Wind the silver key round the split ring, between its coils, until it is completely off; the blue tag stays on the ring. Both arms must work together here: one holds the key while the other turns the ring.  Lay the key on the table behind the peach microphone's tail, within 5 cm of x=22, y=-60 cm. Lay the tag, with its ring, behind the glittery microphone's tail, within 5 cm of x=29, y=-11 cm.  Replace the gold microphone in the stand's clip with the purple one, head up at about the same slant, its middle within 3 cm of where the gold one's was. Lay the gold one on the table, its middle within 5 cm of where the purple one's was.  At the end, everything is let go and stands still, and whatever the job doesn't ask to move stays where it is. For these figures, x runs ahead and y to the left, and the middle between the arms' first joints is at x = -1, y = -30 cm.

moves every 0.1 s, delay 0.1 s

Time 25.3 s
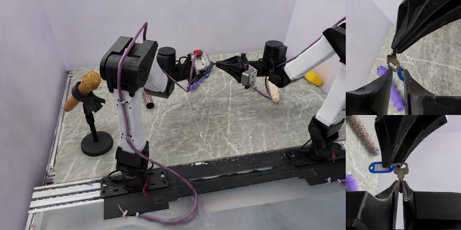C541 R539622464400504500496400504006 L533625463589501545534563431019

L499507497506498504500
L500508495502499503500
L501508495
L501507496
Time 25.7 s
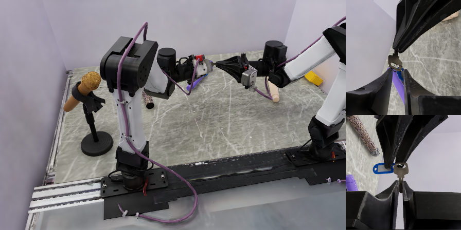C541 R539622464400504500496400504006 L533625463589501546532572438019

L500506497
L500503498
R501499502 L500502499
hold
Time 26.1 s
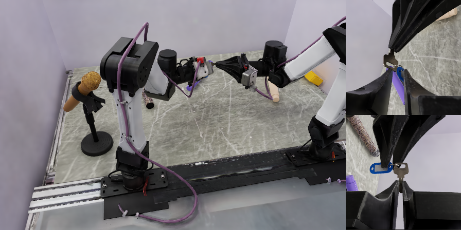C541 R539622463400504500496400504006 L533626462589502547531572438019

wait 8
L497502499
L494502497
L493503496
L495503496
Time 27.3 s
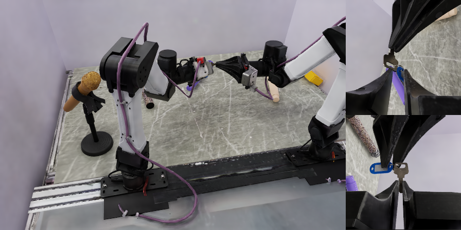C541 R539622463400504499496400504006 L533626462588502547531572438019

R500499503 L496503498
R501499504 L496503499485500492500
R501499503 L496503499470500485500
R501499504 L496503499472500486500
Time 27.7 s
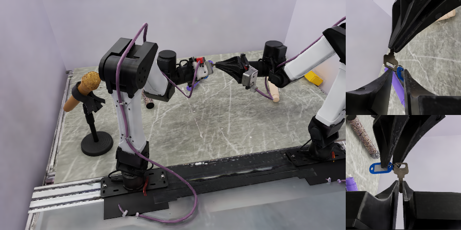C541 R539622462400504498496400504006 L533626461588502547533568435019

R501498504 L496502501480500490500
R502498504502503501495 L496502502488501495500
R502498505502503501495 L496502502493501498500
R502498504 L496502502495501499500
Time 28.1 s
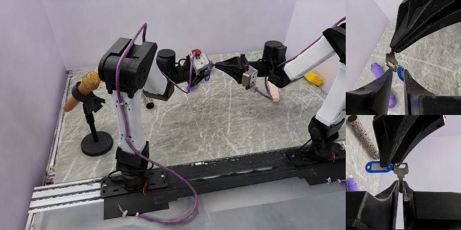C541 R539622462400504497496400505006 L533626460588501547540552424019

R502499504 L496502503496501500500
R501499504 L496502502
R501500504 L497503502
R501501504 L497504501
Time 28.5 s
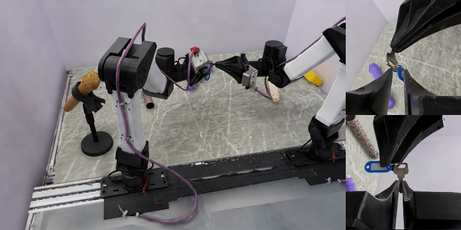C541 R539622462400503498497400503006 L533625461589501545539550423019

R502501503 L498505501
R502501503 L498504501
R502501503 L498504501
R502501503 L498504501
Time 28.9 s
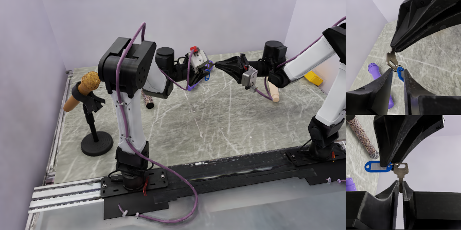C541 R539622462400503498497400503006 L532625461589502545539549422019

R502501503 L498504501
R501501503 L498504501
R501501503 L498504501
R501501503 L497504501
R502501503 L497505500
R502501503 L497505500479499490500
R502501503 L497505500459499480500
R502501503 L498504501461499481500
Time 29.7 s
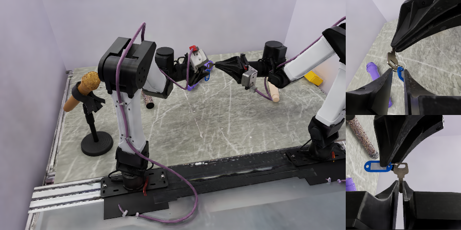C541 R539622462400503498497400503006 L532625461589502546541542419019

R502501503 L502505498472501487500
R502503502 L503507498485500493500
R502504502 L503507499492501497500
R502504502 L503507499496501499500
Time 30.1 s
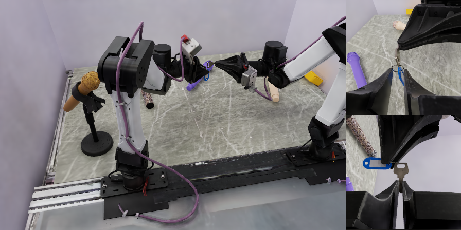C541 R539621462400502499498400502006 L531624462588502547546514412019

R502504502 L503507500
R502504502 L502507500
R502504502 L502507500
R502503502 L502506499
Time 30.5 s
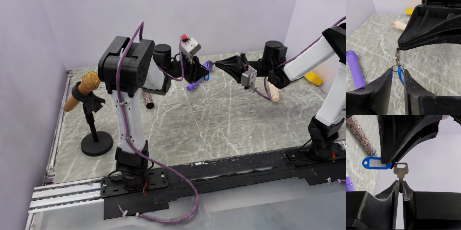C541 R539621463400503499497400502006 L531624462588502547546511412019

R501501501 L502504499
L501502499
L501502499
L501501499
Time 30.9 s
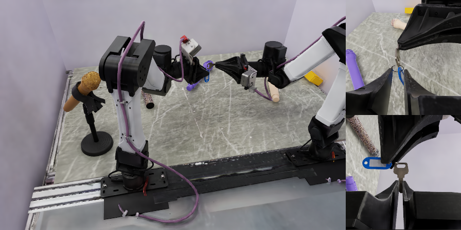C541 R539622463400504500496400504006 L531625462589502546546511412019

hold
L501501498
L501501499
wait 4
L501501499483500491500
L501501499466500483500
L501501499451500475500
L499501498442500471500
R499499498 L498501498438500469500
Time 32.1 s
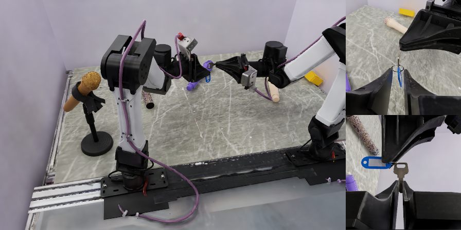C541 R539622463400504501496400504006 L531625463589502546545482413019

R498498498 L498500497436500468500
R499498498 L498500498452500476500
R498497497 L497499499469499484500
R498496497 L497498500484499492500
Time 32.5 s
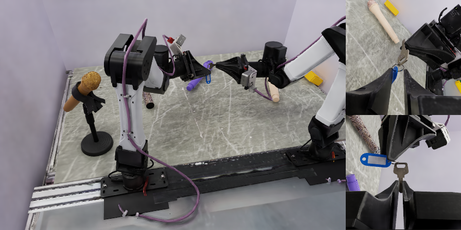C541 R539623464400504501496400505006 L531626463590502544533430436018

R498495497 L498498501492499496500
R498496497 L498498501496499498500
R499496497 L498499501
R499496497 L498499501
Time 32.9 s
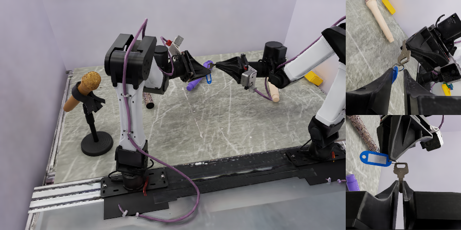C541 R539623464400504501496400505006 L531626463590502545530423444018

R499497497 L498499502
R499497498 L498499501
R499497498 L498499501
R499497498 L498500501
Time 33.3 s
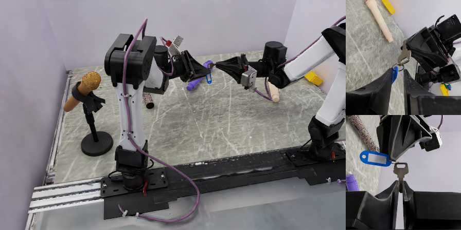C541 R539623464400504501496400504006 L531626463589502545530422445018

R499497498 L498500501
R499498498 L498499501
R499498498 L499499502
R499498498
R500498499
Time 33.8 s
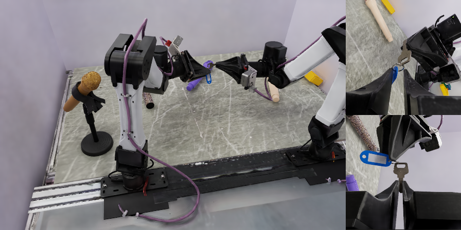C541 R539623463400504501496400504006 L531626463590502544529422445018

R500498499
R500498499
R500498499
R500498499
R500498499
R500498499
R500498499
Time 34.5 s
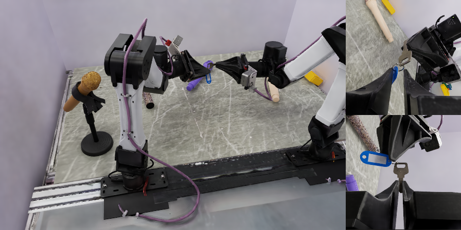C541 R539623463400504501496400504006 L531626463590502544530422444018

R500498499
R500499499 L502500501500500500514
L504500502500500500513
L504499502518500508511
R497512497494498496495 L508493500538502516500
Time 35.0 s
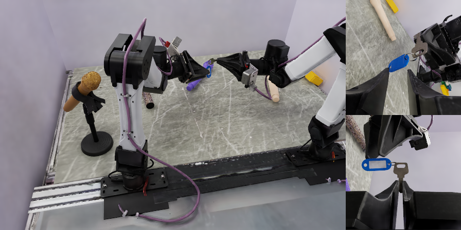C541 R540618464400500502500400497006 L529628464589506546532421447030

R495521497491497495495 L509489499554503523500
R496521497491497494495 L509486497563504527500
R497519498492498495495 L510482495568505529500
R497517498493498496495 L511482495569505530500
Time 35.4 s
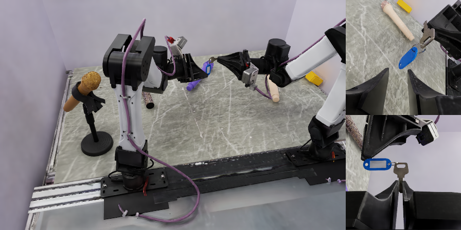C541 R540618464400500502500400498006 L528630465587508548546456423031

R498513498495498497495 L510483497570505531500
R498508498497498498495 L510484497570504531500
R499502498 L510483498570504530500
R499498498 L510481497570504530500
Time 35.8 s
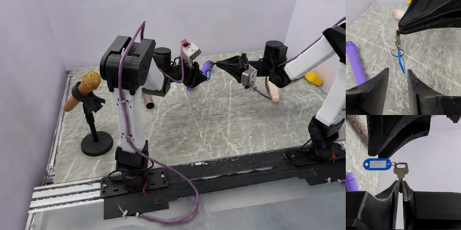C541 R540622464400504502496400504006 L529631463587509548546520413031

R499497498 L510476498555504520500
R499498499 L510472499540504511500
R500498499 L510470499526503503500
R500498499 L511471497518503499500
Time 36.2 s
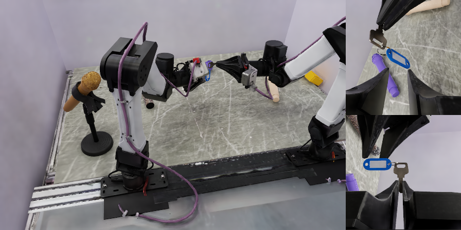C541 R540622464400504501496400504006 L529634463587510549533562429031

L512473495514503497500
L512473494512503496500
L511475495510503495500
L507479497508502496500
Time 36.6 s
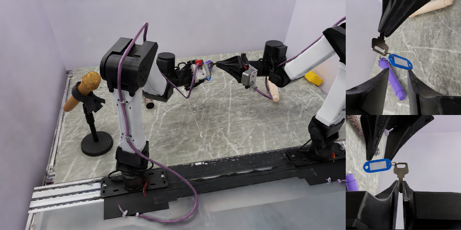C541 R540622464400504501496400504006 L531631462587508548530569434031

L503486499505501497500
L501492500502501498500
L501496499
hold
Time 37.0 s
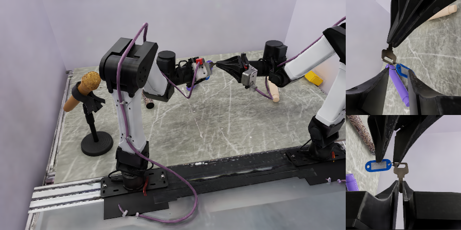C541 R540622464400504501496400504006 L532627462588502547531572438031

hold
hold
hold
hold
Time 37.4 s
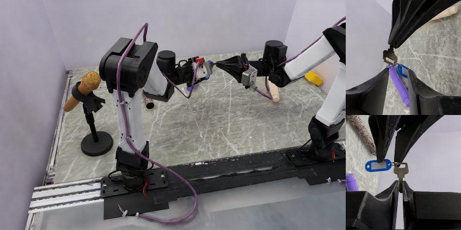C541 R540622464400504501496400504006 L532627462588502547532572438031

hold
hold
hold
hold
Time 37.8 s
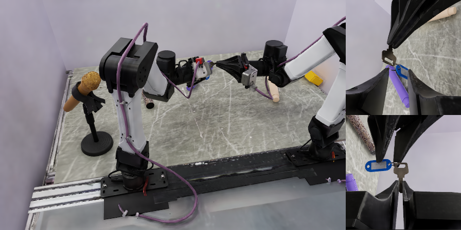C541 R540622464400504501496400504006 L532627462588502547532571437031

hold
L502501503
L504500505
L505500506
L505500506
L504499507
L503500507
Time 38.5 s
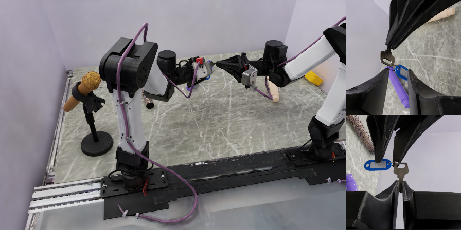C541 R540622464400504501496400504006 L533627461589502546531571437031

L503500507
L503500506
L503500506
L502501506
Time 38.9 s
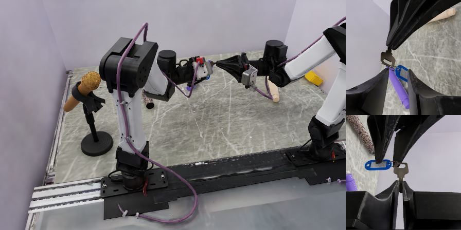C541 R540622464400504501496400503006 L533626462589502546531571437031

L500503505
L499504503
L498502502
hold
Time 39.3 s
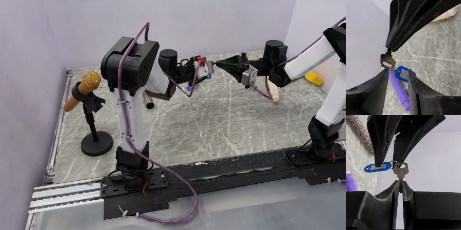C541 R540622464400504501496400503006 L534626462589502546531571437031

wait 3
L498499501501499500494
L498498502501499500494
L498498501501500500488
L499498501501500500488
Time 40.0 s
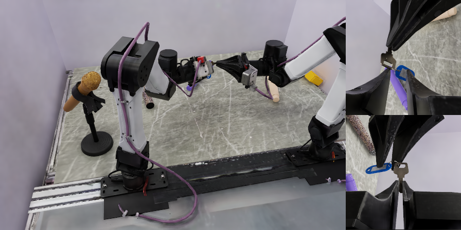C541 R540622464400504501496400503006 L534627463589502546531571437024

L500498500480500489488
L500500499458501478490
L500500498439501468491
L501499498430501463493
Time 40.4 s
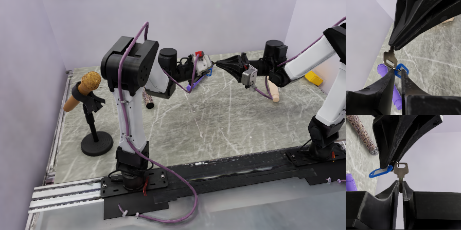C541 R540622464400504501496400503006 L533626464588502547539554425008

L501500496425501461495
R500502499 L500500497423501460495
R499502498 L499499497421500459500
R499502498 L499498497420500458504
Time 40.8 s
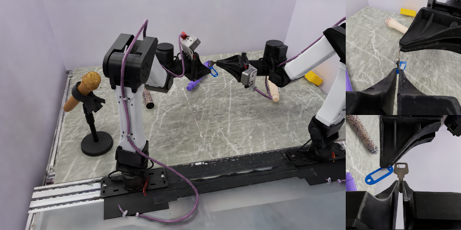C541 R540622465400504502496400504006 L533626465589503545545482412005

R499500497 L498496498440499469500
R499499497 L497495500461499479500
R499497497 L496494502480498489500
R499497498 L495495504490498494500
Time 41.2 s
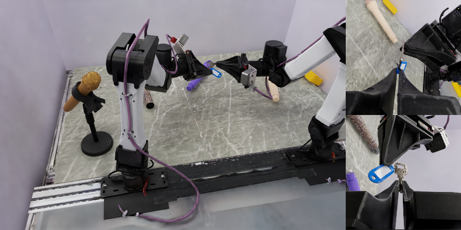C541 R540623465400505502495400505005 L534626464590503543532428438005

R499497498 L495496505496498497500
L496497504
R501502503 L498498502
R501502504 L499498501
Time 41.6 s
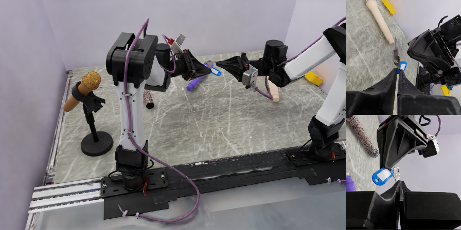C541 R539621463400503499497400503000 L533626465590503544530422444005

R501503504
R501503504
R501502504
R501503503
R501502503
R504502504499502500524
R507502504499502500524
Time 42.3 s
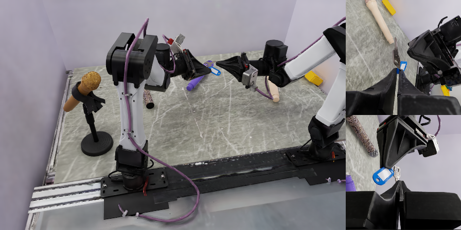C541 R540621463400503499497400503002 L532626465590503544530422445005

R512502505499501500521
R516502505
R515502505
R512502502499495500500 L500501499506501503500
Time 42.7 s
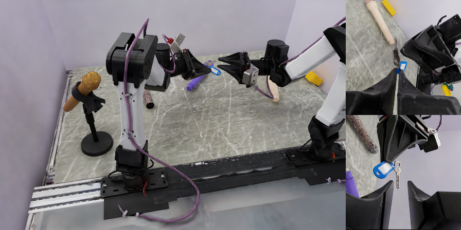C541 R542621466400503502497400503024 L532625465590503544530423443005

R508501500499491500500 L500501499511502507500
R507501501500490500500 L500501499512502507500
R503500503500488500500 L500501498515503510500
R501499504500486500500 L500502496516504512500
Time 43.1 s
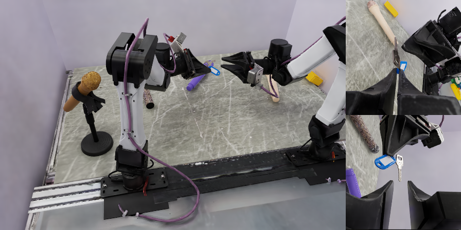C541 R545622467400503498497400503024 L532626466590503544534431436005

R500499502499488500500 L501502495519505514500
R501501500499491500500 L501499493520506515500
R501502497498494500500 L502497491522506515500
R501502499498496500500 L502496490522507515500
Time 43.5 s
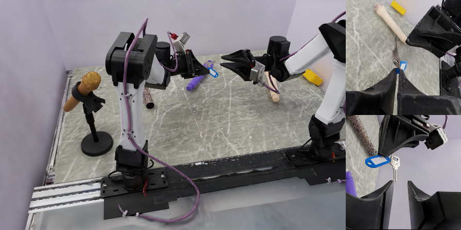C541 R544621468401503490497400502024 L532627467590506544541448425005

R501501501499497500500 L503497489522507515500
R501501501 L503498490521507516500
R501500502 L504498490521508516500
R501499501 L505498489521508516500
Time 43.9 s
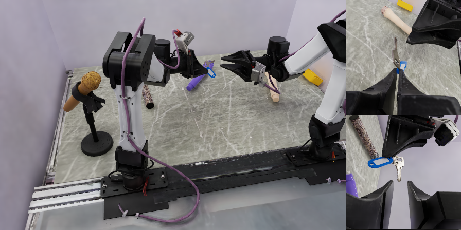C541 R545622467401503487497400503024 L531627467589510544545472415005

L505498489521508516500
L505499488520508516500
L505498489520508515500
L504498490521507515500
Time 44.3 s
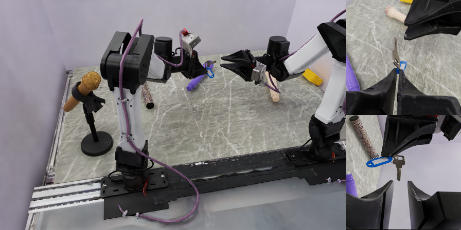C541 R545622467401502486497400503024 L531627466590514542542497409005

L504498490521507515500
L504498490521506516500
L504498491514505512500
L504498491508504508500
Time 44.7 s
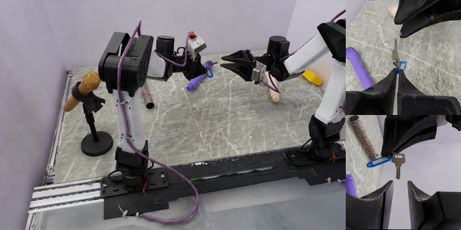C541 R545622467401502486497400503024 L531627465590518541537522410005

L503498492503503504500
L503499491
L504498491
L504497491
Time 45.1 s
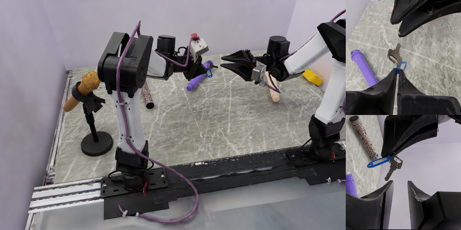C541 R545622467401502486497400503024 L531627465589520541534530411005

L504497492
L503498494
L502500496
L501502498
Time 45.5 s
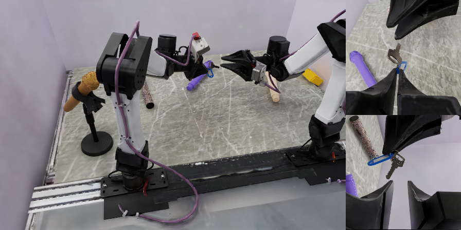C541 R545622467401502486497400503024 L532626463590521539533529410005

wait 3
R504500503
R507500504499501500500
R507503504492502501500
R505506501485503501500
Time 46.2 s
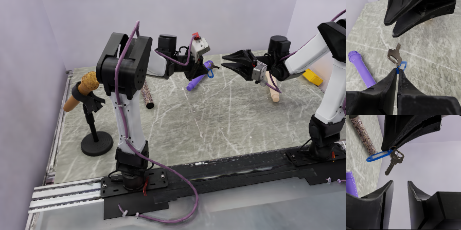C541 R546622469401502488497400504024 L532626463590521539532529410005

R502509497478503502500
R501512495474505502500
R501515495471506502500
R501515496470507502500
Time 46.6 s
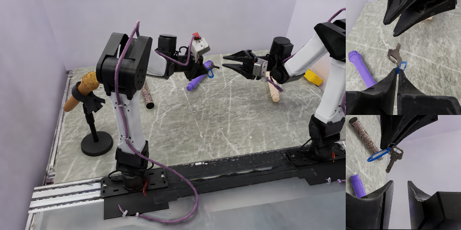C541 R547623470400499491500402520024 L532626463590521539532529410005

R500514496470507503500
R499514495469507503500
R495512493473506502500
R493509492478505502500
